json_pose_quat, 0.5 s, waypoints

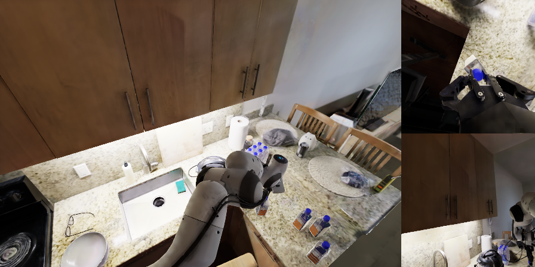R 365 -621 202, 2 -1 -100, 51 -86 2, 31. Camera -94 -19 1199, 73 -29 -62, -36 -93 1
{"arm": {"position": [0.365, -0.621, 0.202], "rotation": [0.010, 0.965, 0.262, 0.007], "gripper": 0.031}}

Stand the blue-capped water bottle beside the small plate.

{"arm": {"position": [0.363, -0.618, 0.220], "rotation": [0.001, 0.964, 0.265, 0.006], "gripper": 0.000}}
